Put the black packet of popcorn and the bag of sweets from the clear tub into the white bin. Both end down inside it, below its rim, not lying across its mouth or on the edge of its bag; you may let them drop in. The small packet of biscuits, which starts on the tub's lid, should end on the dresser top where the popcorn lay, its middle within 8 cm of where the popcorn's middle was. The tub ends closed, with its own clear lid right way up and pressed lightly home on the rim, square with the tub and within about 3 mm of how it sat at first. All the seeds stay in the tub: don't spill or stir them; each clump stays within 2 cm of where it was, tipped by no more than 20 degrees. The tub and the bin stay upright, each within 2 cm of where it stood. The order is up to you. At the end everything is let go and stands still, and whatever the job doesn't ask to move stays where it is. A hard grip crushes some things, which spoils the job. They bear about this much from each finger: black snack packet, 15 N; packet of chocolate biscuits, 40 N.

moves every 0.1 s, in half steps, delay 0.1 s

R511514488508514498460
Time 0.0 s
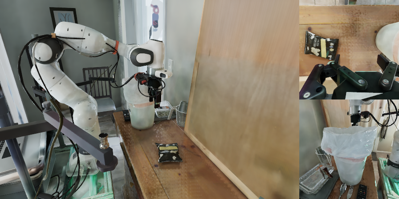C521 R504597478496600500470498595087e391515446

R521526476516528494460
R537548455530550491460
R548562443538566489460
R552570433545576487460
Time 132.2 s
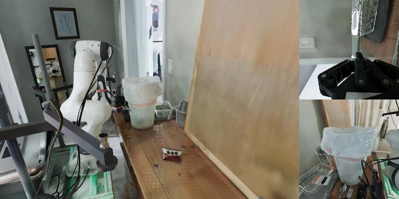C521 R482630583596508528492600497001e420523498

R584488493503514499498
R573490495503518499498
R549492506502512501498
R540496505500518500498
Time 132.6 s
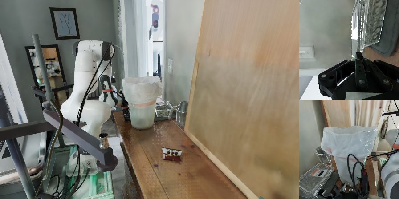C521 R494628580597508522492600498001e423523498

R535500502500522500498
R535502497500526500498
R532504495500526500498
R529504496501526498498
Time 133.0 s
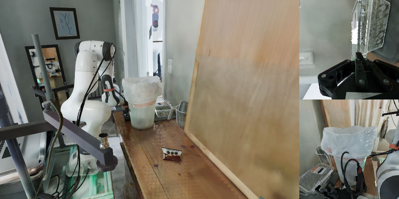C521 R499628579599509515491600498001e425524499

R521502497499522497498
R519500496499522497498
R518500495499522497498
R520500492499524497498
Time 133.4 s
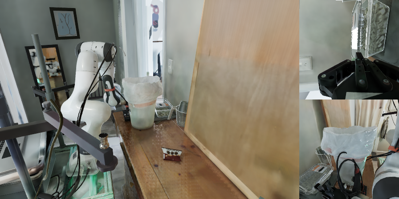C521 R502628578599509508491600499001e426525501

R519500493499522497498
R512500496499518497498
R508500498499514497498
R503500499501512496498
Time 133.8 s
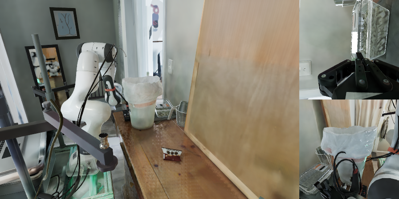C521 R504628577599510503490600500001e426526502

R501498498499512494498
R500498500499510497498
R500500500499510497498
R498500503499508497498
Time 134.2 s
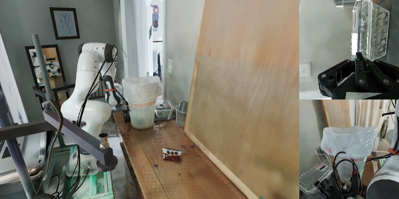C521 R504628577600509500491600500001e426527503

R495500504
R495500504
R496500502
hold
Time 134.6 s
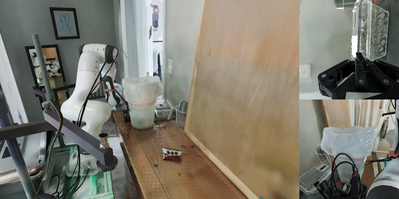C521 R504628577600508498492600500001e426528505

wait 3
R499502497
R499506494
R499510494
R499514494
R499516494
R499516497
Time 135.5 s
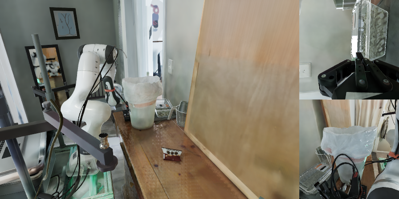C521 R504629577600508498492600499001e426528505

R499516497
R499516497
R500516500
R500518500
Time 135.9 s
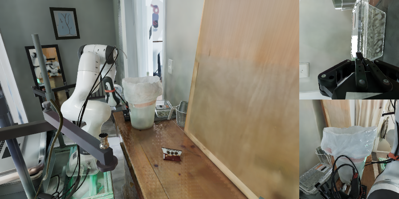C521 R504631577600508498492600498001e427529506

R500518500
R499520502
R499522502
R498526503506496502498
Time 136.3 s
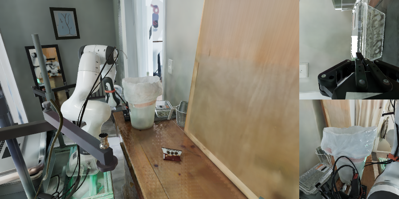C521 R504631576600507497493600497001e427530507

R499528504506496502498
R499530504506496502498
R499526504506496502498
R498522506506496502498
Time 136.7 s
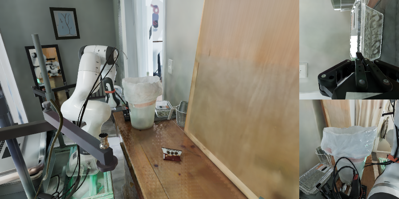C521 R504633576600507497493600498001e427530507

R498520506504496501498
R498518506504496501498
R498518506504496501498
R500518507504496501498
R501516506
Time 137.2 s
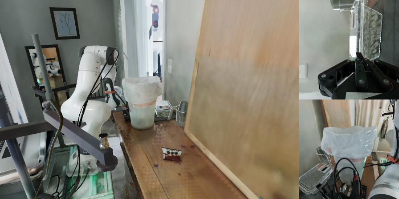C521 R503633576600507497493600498001e427531508

R502516504
R502516501
R502514501
R503514499
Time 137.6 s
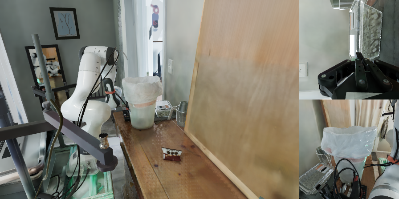C521 R503633577600507498493600499001e427531508

R501512498
R502508501
R502504501
R502504501
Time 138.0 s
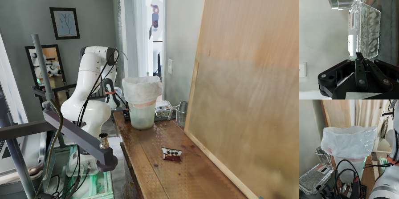C521 R503635577600507498493600499001e427532509

R502500501
R502498501
R502496501501500503522
R502496501501500503522
R503494499501500503521
R504488498500500500511
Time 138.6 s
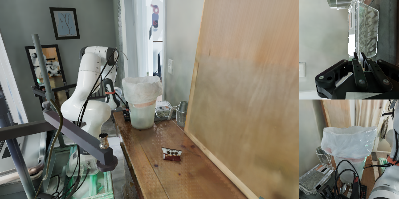C521 R503636577600508499492600500021e427532509

R501478498
R497472498
R489466498
R481462499
R465458498
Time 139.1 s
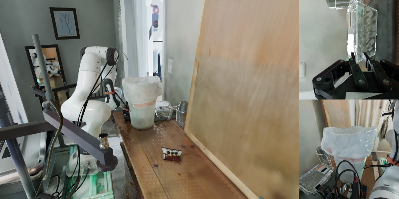C521 R503636577600508499492600500024e427532509

R455452496
R461454491
R459452485
R463454480497506498500
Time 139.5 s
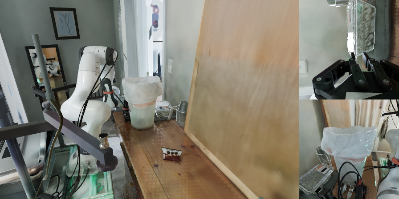C521 R497635580600509501491600502024e425531509

R464456478495506497500
R467456478495504497500
R472456477493504496500
R476456475493504496500
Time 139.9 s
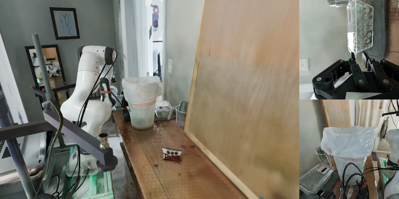C521 R493634580600509501491600502024e423531508

R478456476493506496500
R476456475495506497500
R475456476495506497500
R479458477493504496500
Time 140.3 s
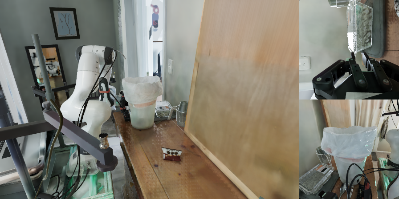C521 R491634580600509501491600502024e423530508

R484458477493504496500
R489460476492504497500
R492460476492506497500
R494460477492506497500
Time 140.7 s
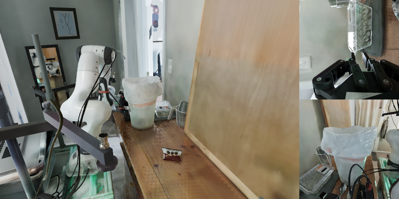C521 R489634580600509501491600502024e422530507

R494460477492506497500
R493464481495504497500
R494474487
R497486491
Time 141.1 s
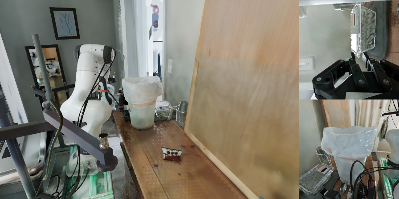C521 R489629577600508499492600500024e421528506

R501498496
R500504500
R501506503
R502506504
